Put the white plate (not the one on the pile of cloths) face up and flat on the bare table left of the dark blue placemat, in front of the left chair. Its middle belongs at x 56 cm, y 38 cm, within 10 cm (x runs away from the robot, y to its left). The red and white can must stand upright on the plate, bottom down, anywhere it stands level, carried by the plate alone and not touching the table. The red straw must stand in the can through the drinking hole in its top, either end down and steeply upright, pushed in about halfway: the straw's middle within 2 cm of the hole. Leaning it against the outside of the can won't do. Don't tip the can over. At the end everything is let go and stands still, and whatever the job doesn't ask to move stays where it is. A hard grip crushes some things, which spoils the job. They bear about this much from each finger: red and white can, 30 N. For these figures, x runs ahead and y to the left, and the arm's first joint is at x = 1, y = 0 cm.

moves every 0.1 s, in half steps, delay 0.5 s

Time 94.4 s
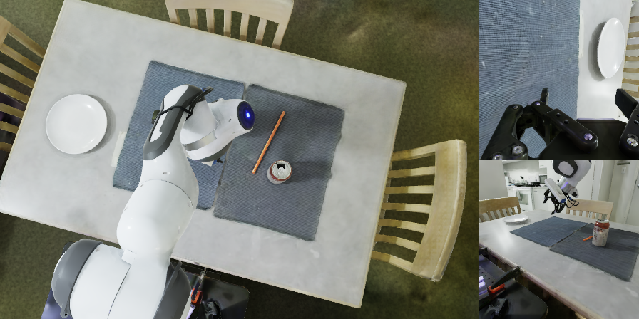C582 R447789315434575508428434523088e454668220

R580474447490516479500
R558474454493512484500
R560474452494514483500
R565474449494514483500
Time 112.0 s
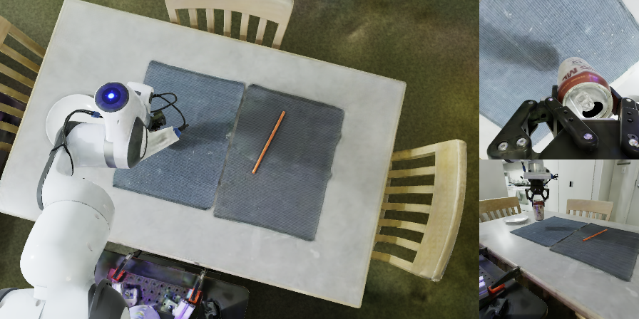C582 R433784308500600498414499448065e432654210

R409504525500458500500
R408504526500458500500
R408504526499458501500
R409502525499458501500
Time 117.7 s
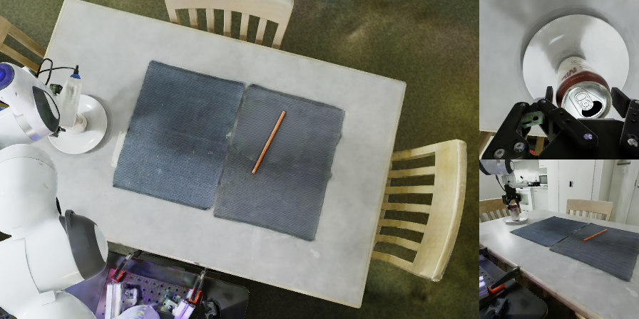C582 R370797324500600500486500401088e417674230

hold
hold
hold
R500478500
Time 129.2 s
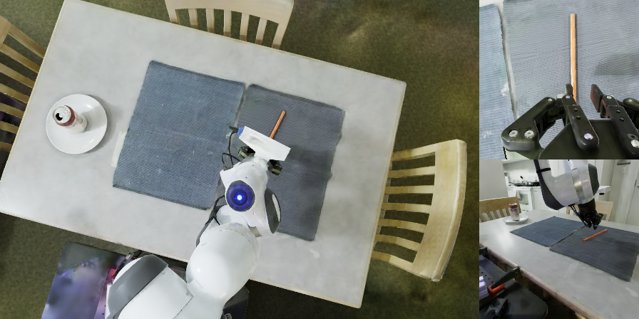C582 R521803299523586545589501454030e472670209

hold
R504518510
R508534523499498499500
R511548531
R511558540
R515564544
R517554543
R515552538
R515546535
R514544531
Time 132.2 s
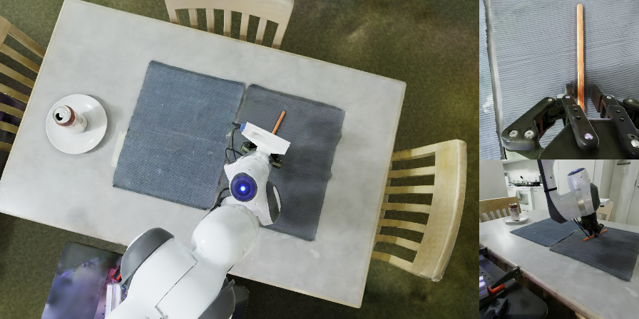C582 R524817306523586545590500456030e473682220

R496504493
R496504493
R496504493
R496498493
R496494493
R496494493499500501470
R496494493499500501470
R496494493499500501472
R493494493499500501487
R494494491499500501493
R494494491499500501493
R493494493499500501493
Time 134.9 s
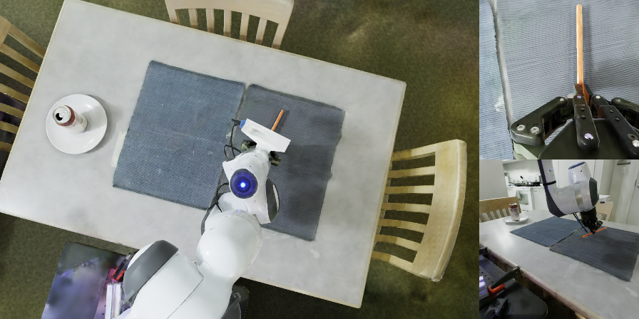C582 R522810306521587544589502454007e476677213

R508470500
R510470501
R510474499
R506484497
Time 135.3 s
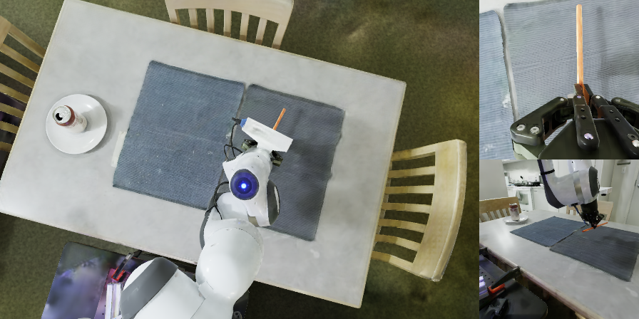C582 R522805305521587544589501455007e477673208

R500496497
R496502499
R496506501
R499504501
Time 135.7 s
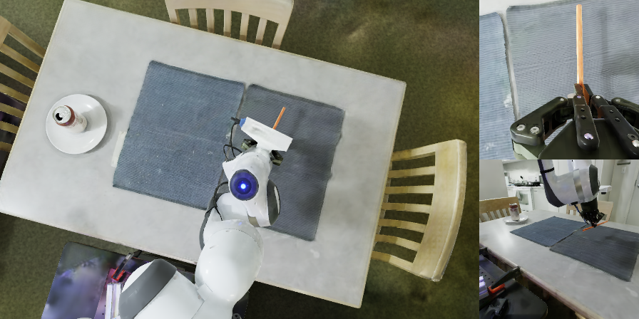C582 R523802305522587545590500456007e476672207

hold
hold
hold
hold
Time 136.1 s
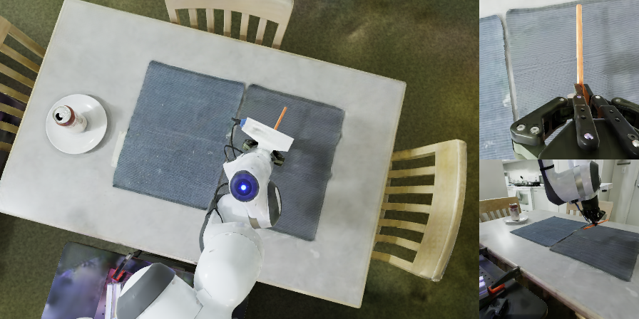C582 R523801305522587545590500456007e476671206

hold
hold
hold
hold
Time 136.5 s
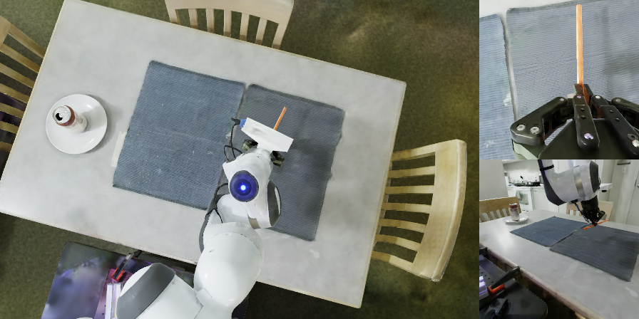C582 R523801304522587545590500456007e476671206

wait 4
R473490504497508508493
R445480507496514518493
R438474505496516521493
R426464500494518525493
R419460487493520527493
R420462481491518525493
R414460478491518525493
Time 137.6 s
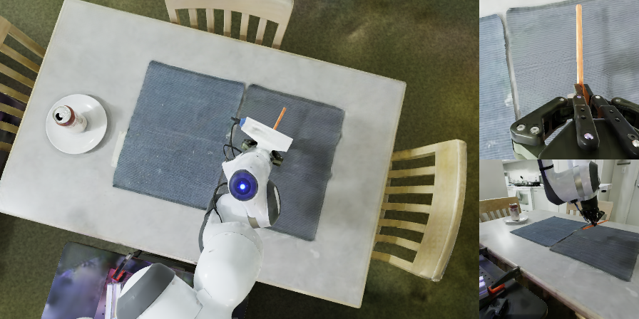C582 R520801306521588543588502453007e476670205

R410458477490520527493
R415462477491518525493
R414460478491520528493e479466465
R412460480491522528493e479468465
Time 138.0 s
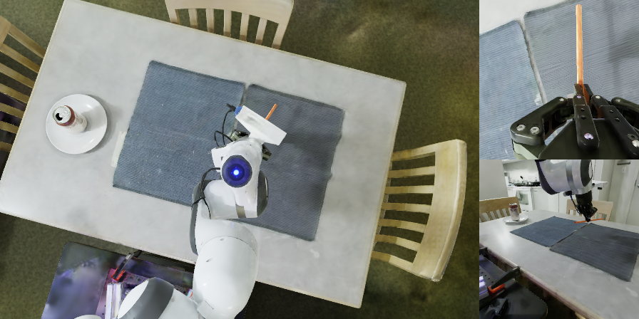C582 R510796309513591539582512444007e476668201

R420464481491522528493
R418462483491524528493
R414462484491524528493
R419464484493524527493
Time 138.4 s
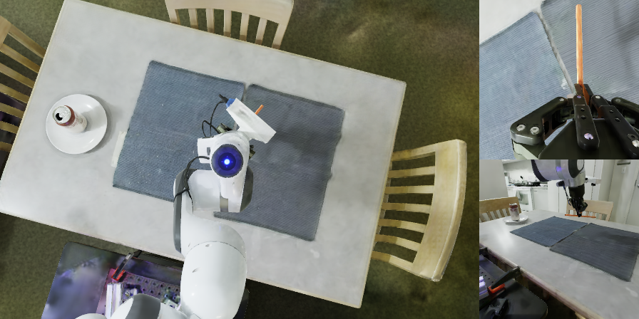C582 R497791309504594535574520436007e474664197

R417462484493524527493
R415460482491524528493
R422462484491524525493
R421462485491524525493
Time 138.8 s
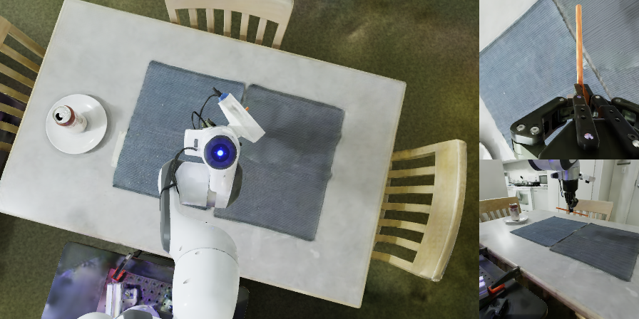C582 R486786309495595532565527429007e474662194

R419460487490526527493
R422464487491524525493
R421462488491524525493
R421462488493526527493
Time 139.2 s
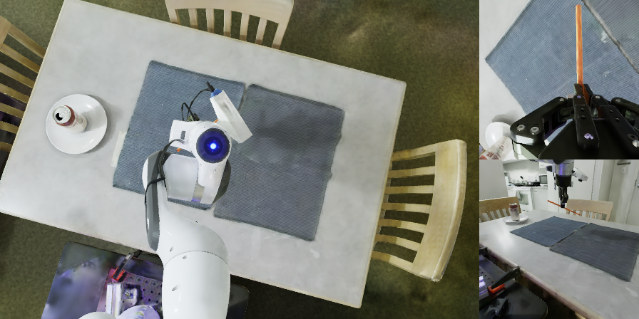C582 R471780310483594529551533420007e472660192

R427464488491524525493
R425464490491524525493
R424462491491526525493
R428464492491524525493
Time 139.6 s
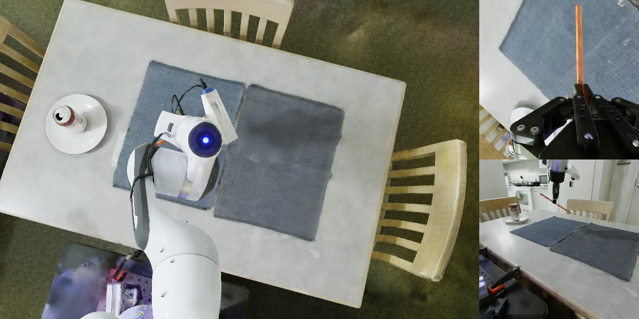C582 R458775311473592527537536414007e470658191

R424464494493526527493
R422464495491526528493
R428466495493524527493
R425466498493526527493
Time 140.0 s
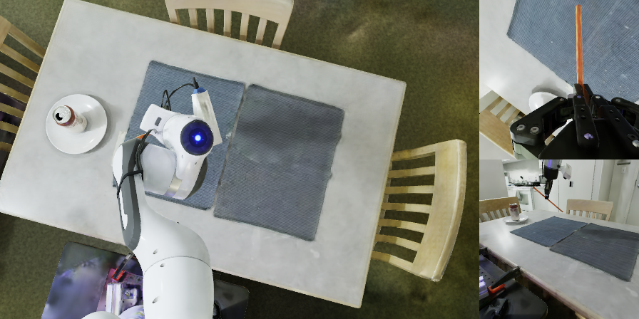C582 R446770311463589527522537410007e469657189

R421464500493526530493
R426466502496526530493
R422464507497526531493
R419462509496528532493
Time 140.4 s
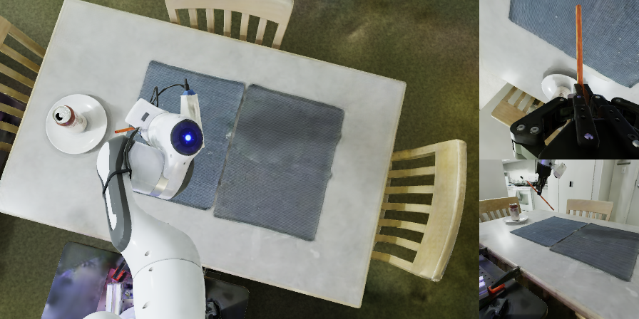C582 R433764311455585527507534406007e468656188

R422462509498526533493
R419458509497528534493
R417458509497528537493
R422460509497528537493
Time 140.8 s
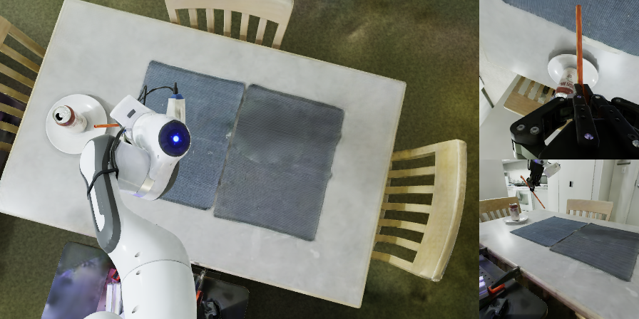C582 R421760310448581528493529405007e467655188

R421458511497528537493
R416456512497528540493
R419458512497526537493
R414460512496526538493
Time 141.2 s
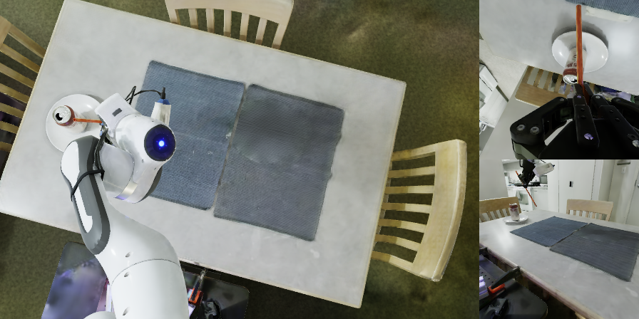C582 R409755311442575532479524405007e468656188

R411460512496528538493
R417462509496526535493
R418472508494524534493
R426482508494522531493
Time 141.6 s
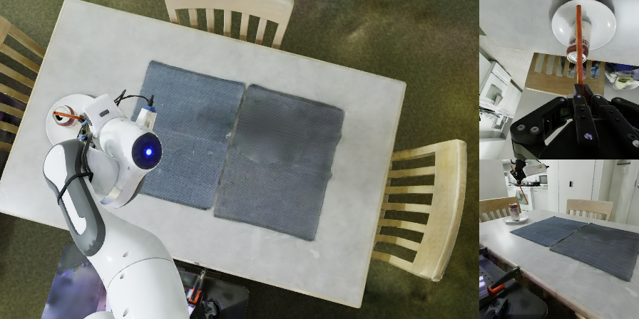C582 R397749312436567537465518408007e470657189

R436492507494522528493
R446496505494518525493
R466502503494514520493
R482514504496510516493
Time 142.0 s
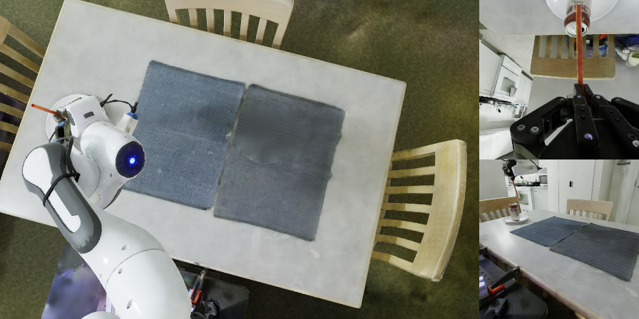C582 R384744313431559543454510412007e473661193

R493524504496510510493
R496530504497508508493
R493532501497506506493
R490532501499506504493
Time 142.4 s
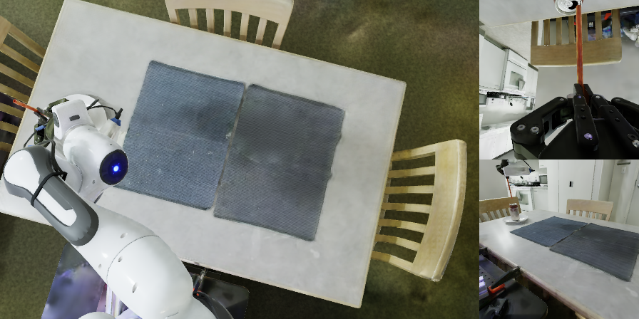C582 R375742314429553547447504415007e476666198

R493532501
R493532501
R496528501
R499522501
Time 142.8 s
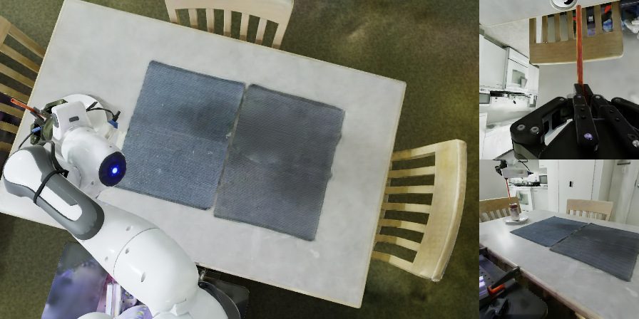C582 R373744314428551547445501416007e478669201

R501518501
R503514500
R504514501
R501514499
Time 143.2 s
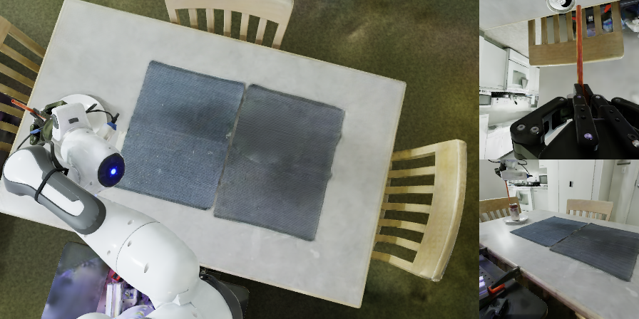C582 R372746314428551548445500417007e478671204

R499510499
R499506499
hold
hold
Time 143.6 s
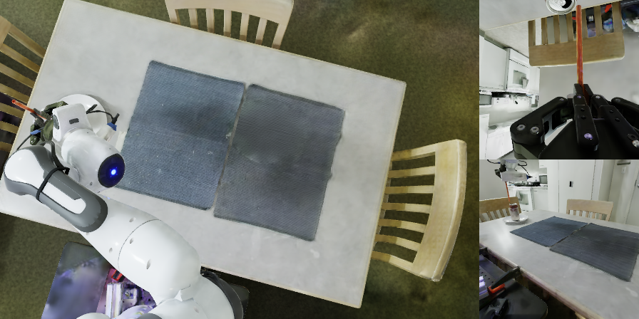C582 R372747315429550549444500417007e479673205

hold
hold
hold
R493502516
